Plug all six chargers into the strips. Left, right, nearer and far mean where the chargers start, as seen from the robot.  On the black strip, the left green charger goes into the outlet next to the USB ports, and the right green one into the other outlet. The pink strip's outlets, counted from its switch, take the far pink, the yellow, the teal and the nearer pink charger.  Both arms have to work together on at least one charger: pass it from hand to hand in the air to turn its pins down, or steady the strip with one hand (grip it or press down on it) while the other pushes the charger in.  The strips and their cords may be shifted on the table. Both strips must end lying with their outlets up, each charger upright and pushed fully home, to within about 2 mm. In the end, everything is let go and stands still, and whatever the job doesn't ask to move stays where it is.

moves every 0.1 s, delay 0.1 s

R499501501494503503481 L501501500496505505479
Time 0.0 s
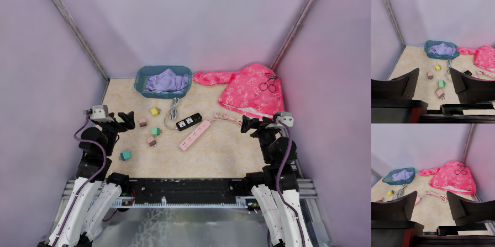C560 R569642343497499600599517503087 L428640349502503600599486499087

R497503502489506505481 L502503500491510510479
R493504503484508508487 L505504501488515514485
R493502504483512510500 L507499500487518516500
R495505505482516511500 L514499499488521517500
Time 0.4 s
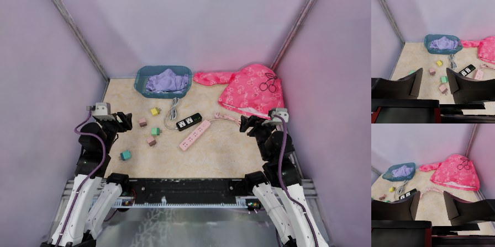C560 R564644345497514599598520500069 L427644351508516598600495493066

R495508506482518511500 L516503498488522517500
R491511508482518511500 L517507498488522518500
R488512509483519511500 L515509499488521518500
R483513510483518511500 L514510500488521518500
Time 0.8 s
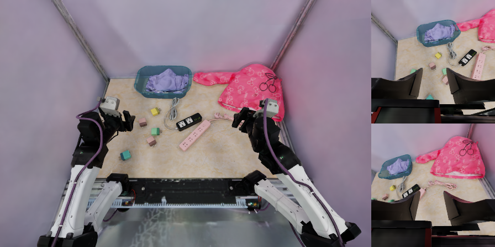C560 R557649348505535594596525485069 L431649351522534591596507474066

R480513511484518511500 L515510500489521518500
R477514512484518512500 L516511500489521517500
R475514512484517512500 L517513500489521517500
R484508507490514509500 L514504499494516512500
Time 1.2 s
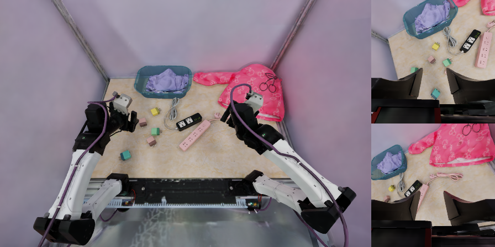C560 R547656354513555583591527468069 L434658353529554579588516456066

R483507506491513509500 L513503500495516511500
R480507507490513509500 L513504501495516512500
R482504508492511507500 L512501502496514510500
R476510509490510507500 L514506503494515511500
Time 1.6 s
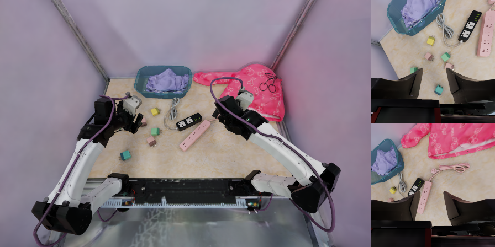C560 R540660358517565574585528456069 L438663353533565568579520442066

R474514506488510508500 L512508503494514511500
R476509506490509508500 L510504504495512510500
R472512507488509509500 L509507505494513511500
R472515506486509509500 L508508505494513513500
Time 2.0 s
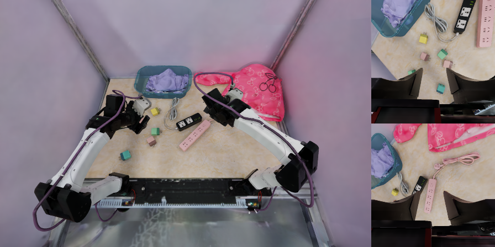C560 R533666362519574565580527446069 L442669354534575557569521431066

R475510505488508508500 L507505505496512511500
R473514505487508508500 L508509505494513512500
R473517503485509508500 L508511504493513513500
R477511502488508507500 L507506505495511511500
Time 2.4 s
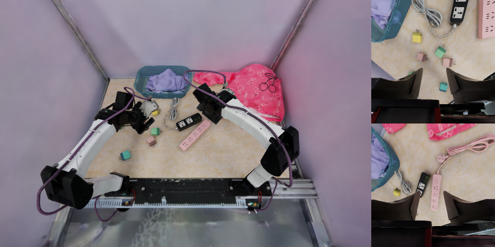C560 R525670365517582555575525439069 L444674355533582547559521422066

R475515504486509507500 L508510505493513512500
R475518503483509507500 L506512504492514513500
R480511502487508506500 L506506505494511511500
R479515502485509507500 L507511503493513512500
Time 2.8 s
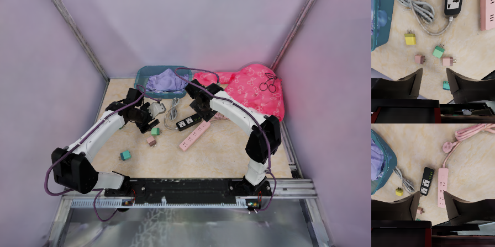C560 R513677370514590542568522431069 L448681357527591533545518413066

R481517499482510507500 L505512502491514513500
R477517503481511508500 L507514504489517515500
R478521503479512508500 L506517504488517516500
R489517495482509505500 L503511500491513513500
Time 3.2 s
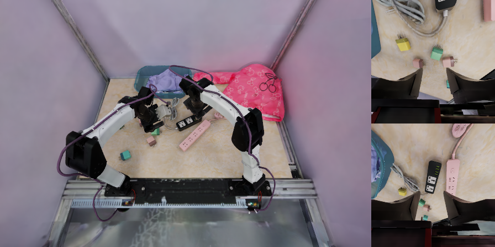C560 R506683373510595530562518424069 L450687358520596521533514407066

R492512492483509505500 L500508498492513512500
R494507491484508505500 L499504499492512511500
R492505494485508505500 L500504500492512511500
R495509493486507504500 L500506499492511510500
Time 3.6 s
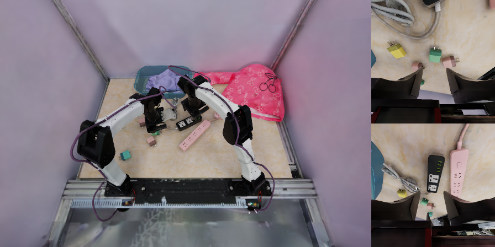C560 R500688375504599515556510418069 L452693359510599509520507402066

R500510490487506502500 L498505496493509509500
R502508489489506501500 L498502497495507507500
R501503492491505501500 L498501498496506506500
R500503494492505501500 L499501499496506505500
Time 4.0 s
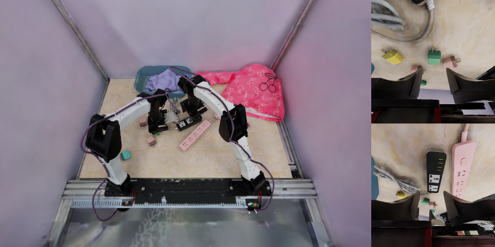C560 R499693375502600506552504415069 L452697358504600503513502401066

R501504494492505501500 L499501499496506505500
R502504493493504500500 L500500499496506505500
R504501493494504500500 L500497498497504504500
R504498493495503500500 L499494499498503502500
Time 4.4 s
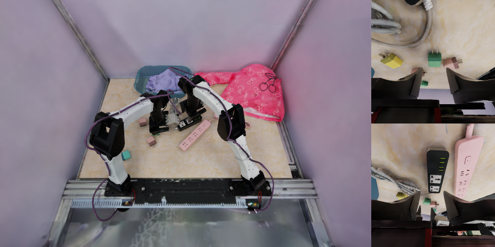C560 R498695375500600503551503414069 L452700359501600501510500400066

R504496494496503499500 L498492498499502502500
R505496494497503499500 L498492498
R505496494497503498500 L498492499
R505497494497502498500 L498492498
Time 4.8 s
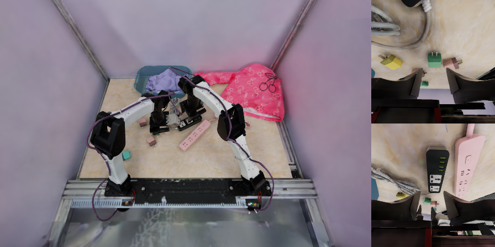C560 R498695375499600502550502414069 L452700359501600500509500400066

R505497494497502499500 L499493499
R504497496 L500495498
R502498498 L500497498
R501498499 L500498499
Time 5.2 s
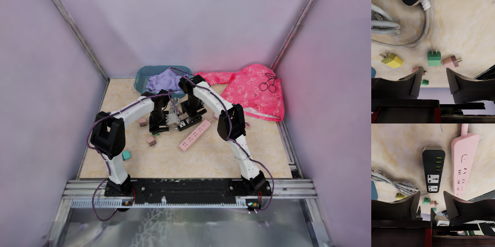C560 R499695374500600499548499413069 L452698358500600499508499400066

R500498499
hold
R500498500
hold
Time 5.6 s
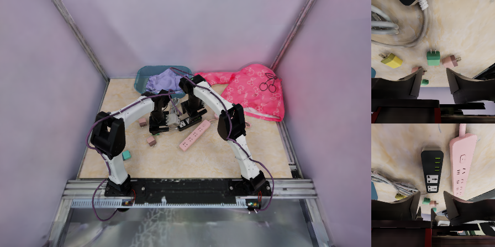C560 R499695373501600499548499412069 L452698358500600499507499400066

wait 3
R500498500
R500497500
R499496501
R499496501
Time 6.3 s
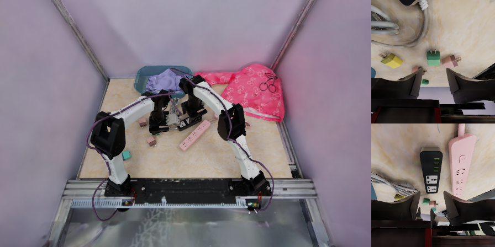C560 R499695373501600498548498412069 L452698358500600499507499400066

R500509501 L503506502500501499500
R501519502 L505511504
R501523503 L505514504500502499500
R499522506 L504520503
R498519509503500502500 L503524501
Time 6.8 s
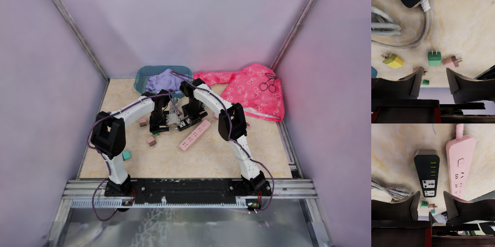C560 R500700372502600496548496412069 L453699359500600500507500400066

R498517507 L501526498
R498514507 L499527495
R497510506 L498525493497501501500
R498507505 L499524493497501501500
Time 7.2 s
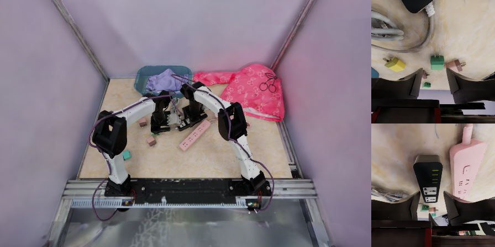C560 R500706373501600498547497412069 L454703361501600502506502400066

R499506504 L498523493497501501500
R499506503 L498523493497500501500
R499506503 L498524493496500502500
R500505503 L498521492496500502500
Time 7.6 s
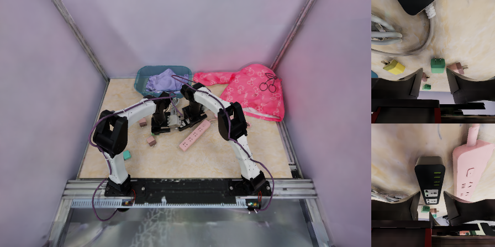C560 R500707373501600498547498412069 L454705361501600502506502400066

R500504502 L498518492496500502500
R500503502 L497515491497500501500
R500503501 L497514491497500501500
R500503501 L497513490496500502500
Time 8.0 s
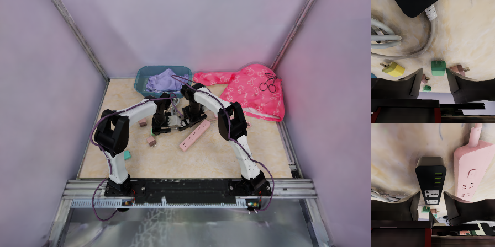C560 R500707374501600499547499412069 L454707361501600502506502400066

R500503501 L497512491497500502500
R500503501 L498510492497500501500
R500502500 L498509494
R500502500 L499505497
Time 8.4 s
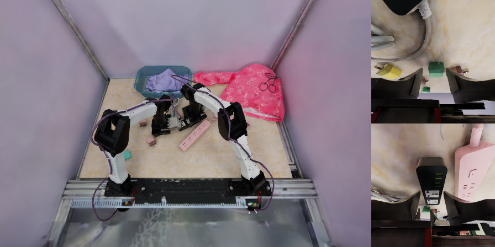C560 R500707374500600499547499412069 L453709359500600500506500400066

R500502499
R500502499
R500502499
R500502499
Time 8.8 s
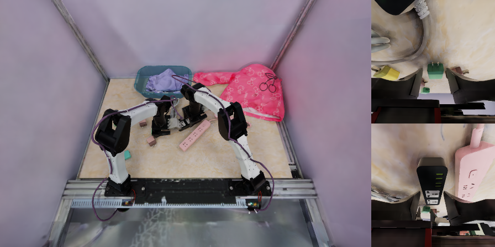C560 R500708374500600499548499412069 L453710359500600499506499400066

R500502499
R500502499
R500502500
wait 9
R500501500500501499474 L501499499500500500460
R500501500500501499474 L501499499500500500460
R500501500500501499481 L500499500500500500473
R501501501500501500494 L501499500500500500486
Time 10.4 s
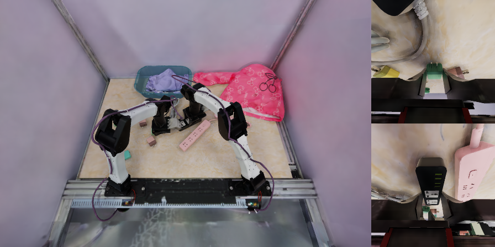C560 R500708374500600499548499412049 L453710359500600499506499400041

R501501501500501500494 L501499500500500500486
R500501501500501500494 L501499500500500500486
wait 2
R500501497500495500490 L502485500499496499490
R501501493500489500490 L503471498497492497490
R501501489500484500504 L504464497494485495490
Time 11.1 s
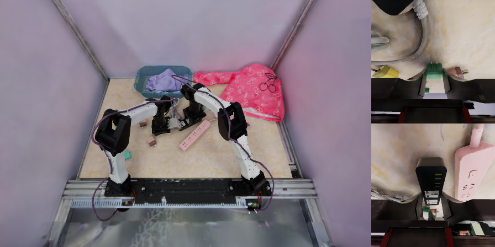C560 R500708374500600499549499413049 L453709358500600497508497400041

R502501487500480500500 L505461498493480494490
R502501484500477499500 L504464494491476493490
R502501481500475499490 L501468490489474494490
R501501479500474499490 L500472488488473494490
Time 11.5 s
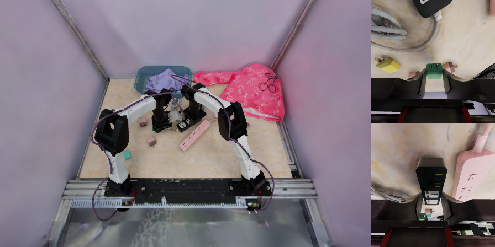C560 R500708373499600499561500420050 L456699358508599493525491404041

R501501477500473498504 L502474487487473494490
R500501480500478498500 L504476487487472493490
R500501484500484498500 L505477487487472493490
R501501487499489498514 L506478486487472493490
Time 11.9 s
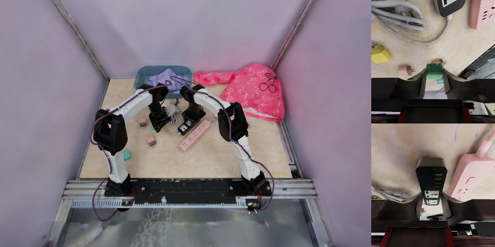C560 R500708370499600500573500431050 L457692355516598486547480414041

R501501489499492499500 L508478487487472493490
R501498490499493499507 L509478488488472492490
R501495492500495499500 L510477489489472492490
R500479495501496500500 L510477489489473491490
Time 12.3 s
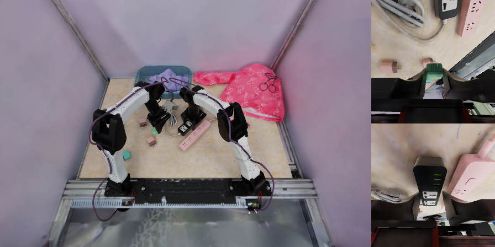C560 R501709368500600498576499435059 L459688351525594479565467431041

R500463496 L510475490490473491490
R500462497 L508477492493479492490
R496460494509498502508 L507477491494479493490
R495464489515499502508 L508479488492478492490
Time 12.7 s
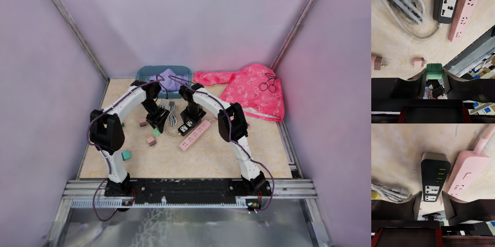C560 R500704368500600499577499436060 L462684349535591478575459449041

R491463482522499503506 L508481487491475492490
R484458486529500506500 L509482489490473491490
R477459488534502509500 L511484492491472491490
R475462489535504509500 L512484494492472490490
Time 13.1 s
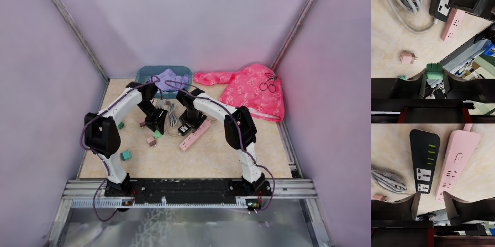C560 R499697356500599514580508441066 L464681343544587477583451473041

R473466488534505509500 L513486496492472490490
R471466488534506510500 L513487498493472490490
R477471497527507509500 L510488502496479492490
R479470496527507510500 L510490503496479491490
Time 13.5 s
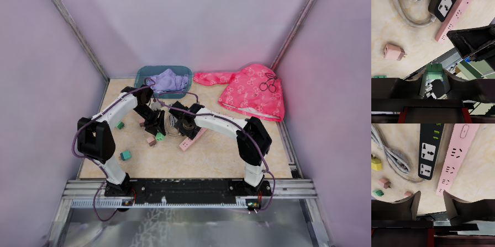C560 R492692346495592538581526448066 L466680340553582481584446498041

R478469494527508510500 L510491505496479491490
R484473495524507508500 L508493504496482492490
R479468488525506509500 L509493505496481492490
R478466488527507511500 L512495506496480491490
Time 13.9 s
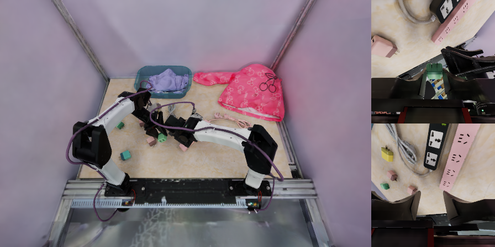C560 R487689340492585552580536453066 L468680339558580484581443514041

R486471494523508509500 L509495505498483492490
R483470490525506511500 L507493508500488493490
R479469491524506513500 L507489514504493493490
R478470490522504513500 L507489515505496493490
